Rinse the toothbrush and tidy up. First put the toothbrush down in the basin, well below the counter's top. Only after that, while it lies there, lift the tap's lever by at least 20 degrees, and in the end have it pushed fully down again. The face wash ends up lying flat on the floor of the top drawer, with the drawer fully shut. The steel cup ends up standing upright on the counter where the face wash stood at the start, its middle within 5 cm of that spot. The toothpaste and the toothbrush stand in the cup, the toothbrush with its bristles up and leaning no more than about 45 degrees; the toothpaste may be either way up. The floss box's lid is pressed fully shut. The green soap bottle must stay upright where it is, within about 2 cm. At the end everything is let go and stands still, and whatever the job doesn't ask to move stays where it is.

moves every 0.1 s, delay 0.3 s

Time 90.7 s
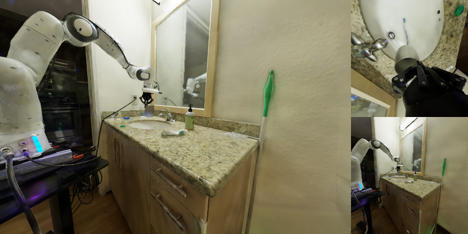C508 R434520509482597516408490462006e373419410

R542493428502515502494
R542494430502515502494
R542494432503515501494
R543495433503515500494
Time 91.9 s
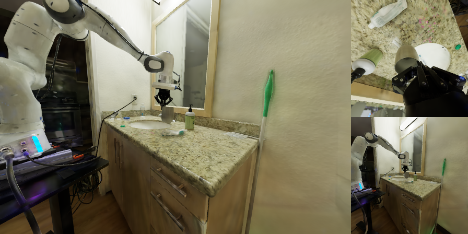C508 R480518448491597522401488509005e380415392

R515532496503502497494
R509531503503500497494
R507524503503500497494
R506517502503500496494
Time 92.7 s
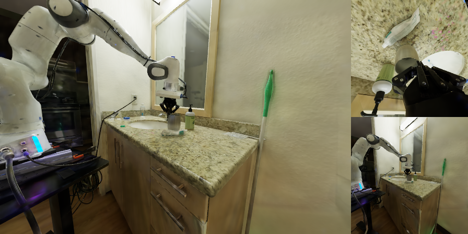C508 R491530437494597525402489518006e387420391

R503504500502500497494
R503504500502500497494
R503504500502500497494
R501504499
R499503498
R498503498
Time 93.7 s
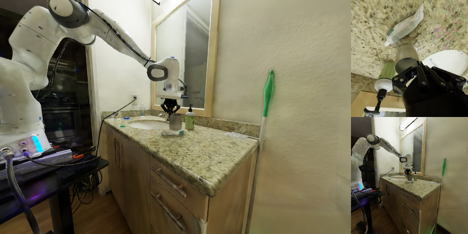C508 R493530437497596527402492518006e387421391

R496503497500500501521
R496503497500500501520
R498500499500500500512
R500496500
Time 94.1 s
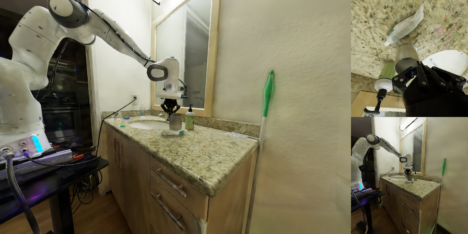C508 R492531437497596527402492518010e387421391

R501495501
R501495501
R500495501
R500495500
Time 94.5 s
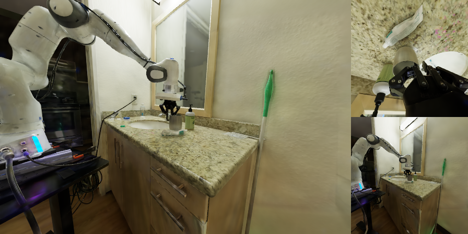C508 R492532437497596526402492518026e387421391

R500496500
R500498500
hold
R499494500
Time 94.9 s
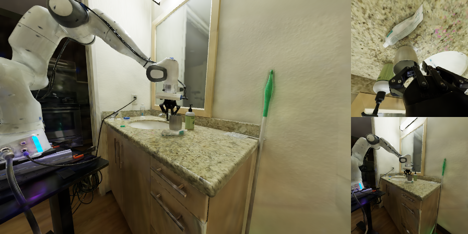C508 R492531437497596527402492518026e387420391

R498487499
R498469497501501501500
R497454495501502501500
R498448483506514500500
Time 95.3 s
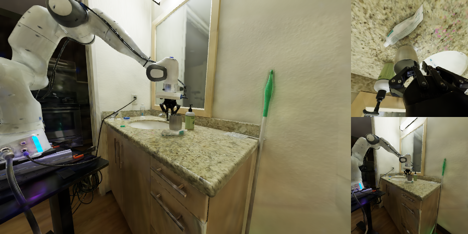C508 R492530437498596527402493518026e387420391

R500448471510525500500
R499474461514534501534
R497499456515540502534
R496524457515543502532
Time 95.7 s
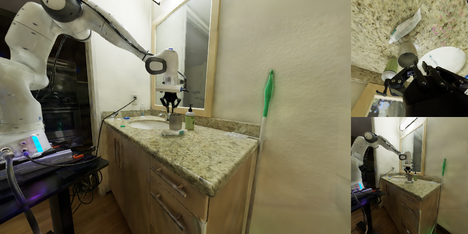C508 R494519436502595531403494524026e383416388

R496539459514545503522
R495543461510546503513
R496542462507546504500
R496532470503537503500
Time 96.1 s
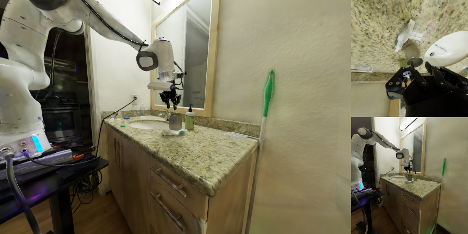C508 R496516424516589544419487557051e377411383

R497523479501529502500
R498513490500518501500
R499506498500510501500
R500503501500506501500
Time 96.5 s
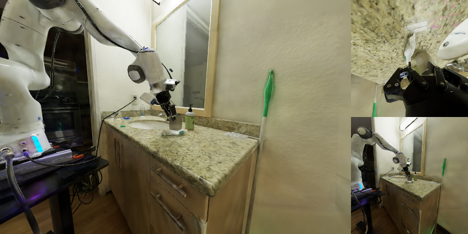C508 R496528412531586540449479584060e377411382

R500502501499504500500
R500502501
R500502502
R499502502
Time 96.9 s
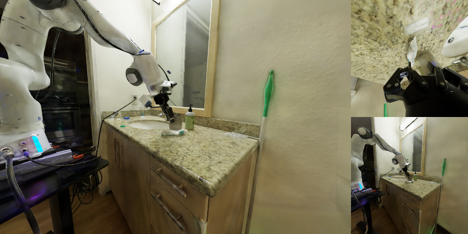C508 R495530410534586537458478588060e377411383

hold
hold
R501501498
R501500498
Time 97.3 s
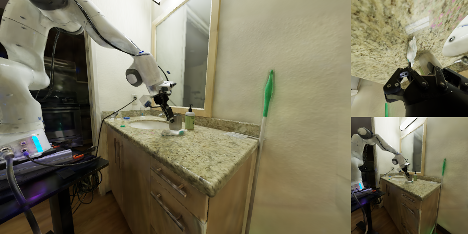C508 R495530411535586536460479589060e377411384

hold
hold
hold
hold
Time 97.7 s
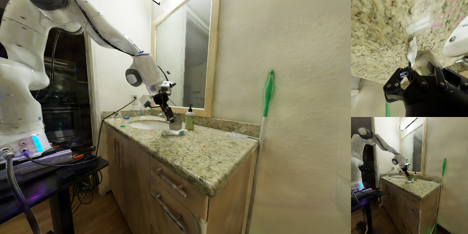C508 R495530410536586536461479590060e377411384

R499509498
R497517496
R496531494500501500500
R496543493
R500545497
R505542501
R508531502
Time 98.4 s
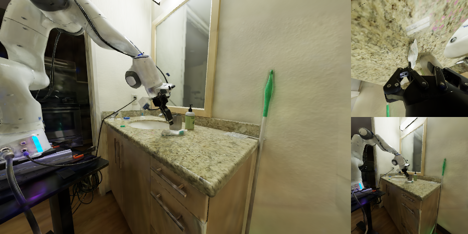C508 R494534409536587535462479590060e378412384

R511521503
R512512502
R512508502
R511504501
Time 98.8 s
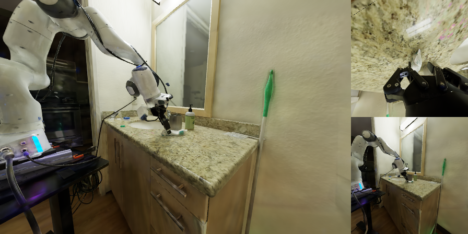C508 R492546409535587534462480590060e383416386

R510503501
R509502501
R509502501
R508502501
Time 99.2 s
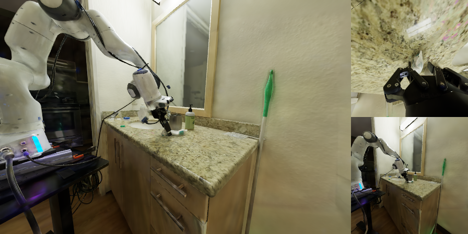C508 R493548409535587534462480590060e385417386

R508502501
R507502500
R506502500
R503501500
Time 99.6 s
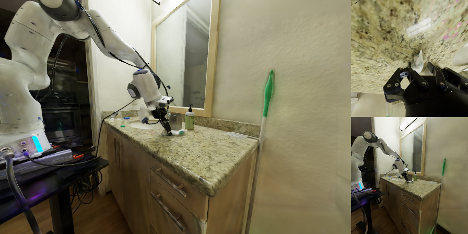C508 R493548410535587535462480590060e386418386

hold
hold
hold
hold
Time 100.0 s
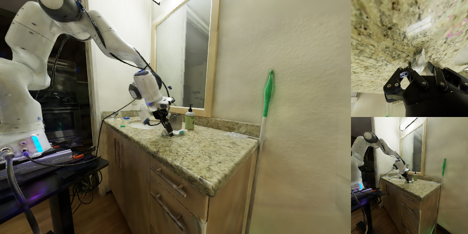C508 R495549409536586535461479590060e387419386

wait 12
R499499500500500500460
R499499500500500500460
R499499500500500500460
R499499500500500500460
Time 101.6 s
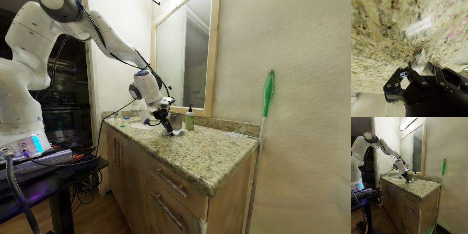C508 R495549410536586535461479590059e387419386

R499499500500500500461
R499499500500500500465
R499499500500500500465
R499499500500500500465
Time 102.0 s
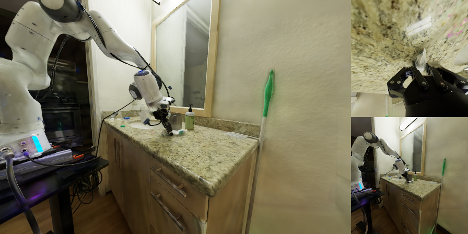C508 R495549410536586535461479590035e387419386

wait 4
R500493500
R500486500
R501468502504504503490
R502453505509508507490
R502444509517514513490
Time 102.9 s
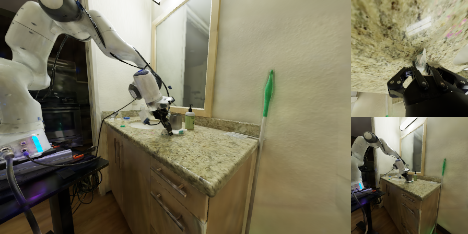C508 R495548409536586535461480590035e386418385

R503441511523519517490
R504444512525522520490
R507449514526524522490
R509454518525524525490
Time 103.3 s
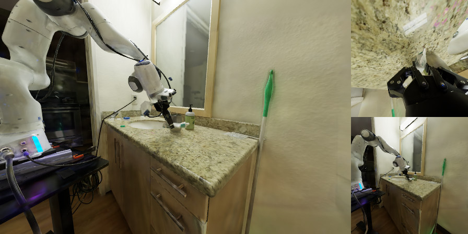C508 R497536411536584540472469591035e381414384

R510457521524523528490
R510459523523522531490
R510460524521521532490
R509463525519520534490
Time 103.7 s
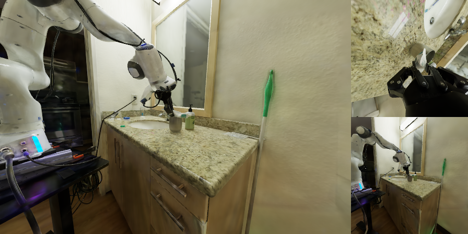C508 R498519415532578554503443582035e376410382

R509465526518519536490
R509469526517518538490
R511474525516518539490
R512481522513517540490
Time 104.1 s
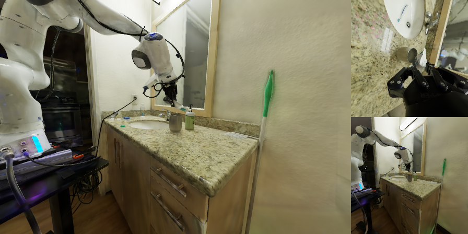C508 R499505424523572566538431561035e376410381

R512485521512517540490
R512492518510517541490
R512496516508517542490
R511502512506516543490
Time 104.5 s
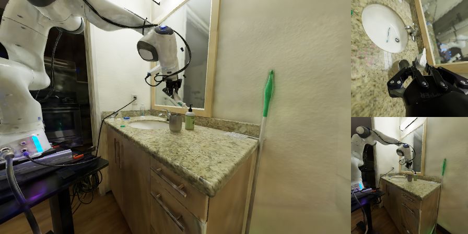C508 R499494433512565575571442540035e378412381

R510505509504515544490
R510508505503512537490
R510509502502509530490
R509509499501505520490
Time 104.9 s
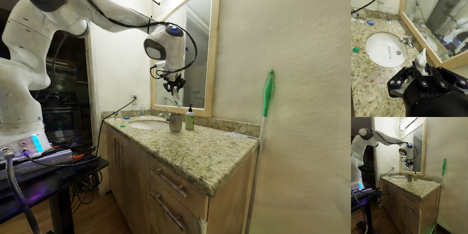C508 R499490439501561579594471521035e384415382

R508508498500502513490
R507506497500501509490
R506506496500500507490
R505506496500500506490
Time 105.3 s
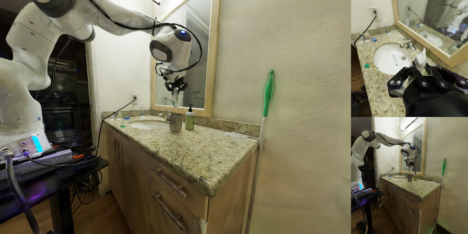C508 R500490440494558581599495511035e389419382

R504506495500499506490
R505506496500499504490
R505504497
R504501499
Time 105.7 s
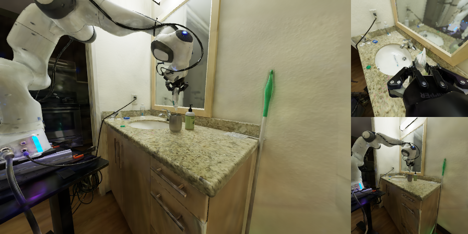C508 R500491440492558581599499510035e390421382

R501498501
R499497502
R498497501
R497499500
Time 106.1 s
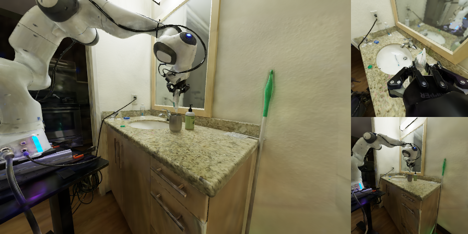C508 R502493439490557581599502511035e393423382

R497500499
R497501499
R497501499
R497500499
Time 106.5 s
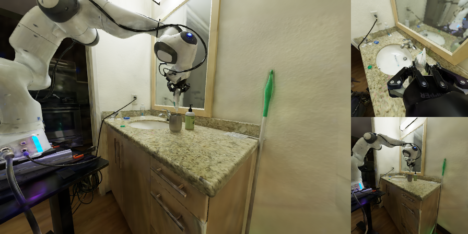C508 R502492440490557581599502511035e393424382

R498500499
R498500499
R498499499
R498499499
R498499500
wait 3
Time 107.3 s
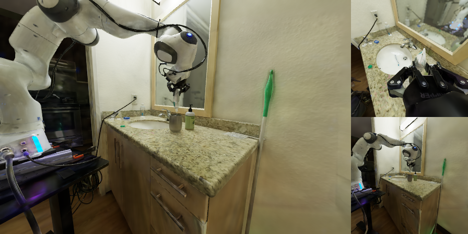C508 R502492440490558581599502511035e393423382

hold
hold
R502501500
R502501500
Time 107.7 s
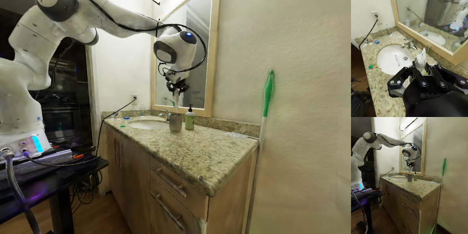C508 R501492440490558581599502511035e392423382

R502506500
R503510500
R503522500
R503532500
R504541501
R505545501
R506545502
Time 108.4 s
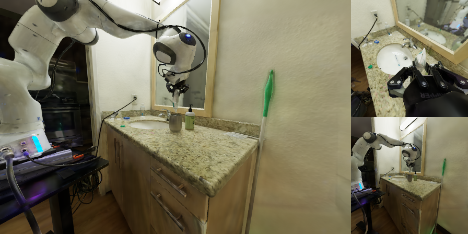C508 R501494439490558581599502511035e393423382

R507542503
R508536503
R509532504503501499490
R509528504503501499490
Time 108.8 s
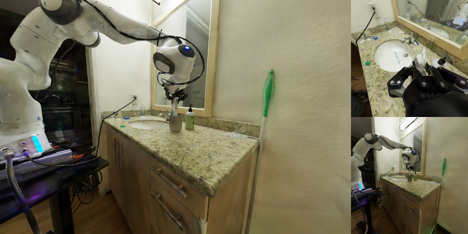C508 R500506439489559580599503511035e395425383

R509526503503501499490
R509521503503501498490
R509517503503501498490
R508511503502501498490
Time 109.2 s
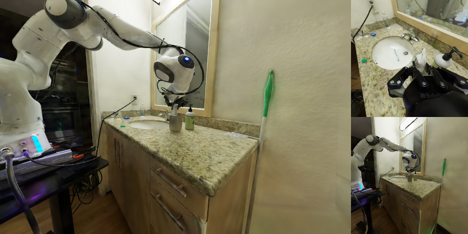C508 R500515439489559580599503512035e397428384

R508507503
R508504503
R508503503
R508503503
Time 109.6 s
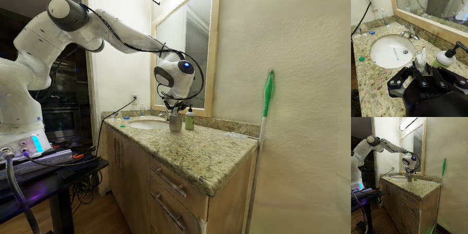C508 R500520439489559580599503512035e399430384

R507503503
R507503503
R506503502
R505502502
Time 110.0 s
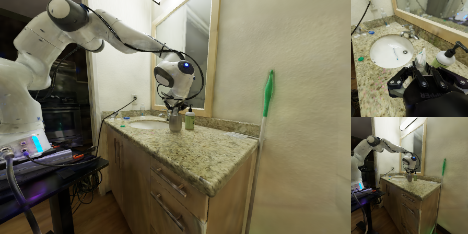C508 R500520439490559580599502511035e399430384

R504500501
R503499501
R502499500
hold
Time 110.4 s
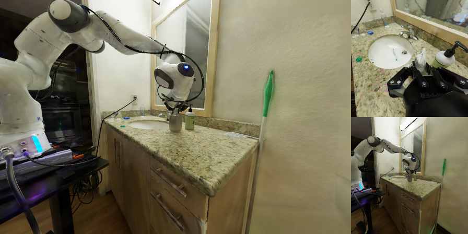C508 R501521439490558581599501511035e399431384

hold
hold
hold
hold
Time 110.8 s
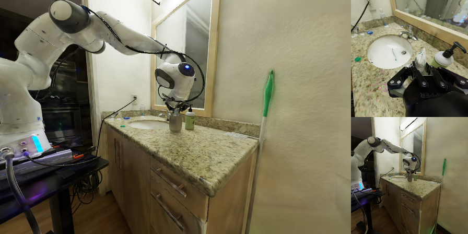C508 R502521440491558581599501511035e400431384

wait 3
R498499501500500501524
R498499501500500501524
R498499501500500501524
R498499500500500501518
R499499500500500501509
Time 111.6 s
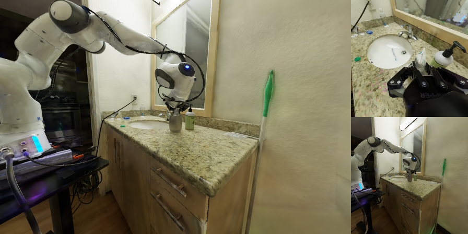C508 R502521439491558581599501511038e400432384

hold
hold
hold
hold
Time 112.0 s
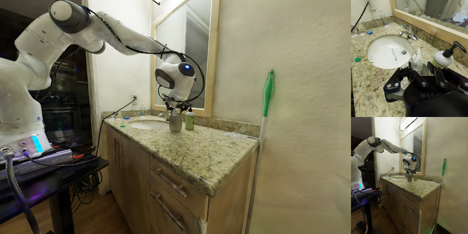C508 R502521440491558581599501510059e400432384

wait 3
R500498495
R501495489
R502488477
R503481467
R485480462498496501500
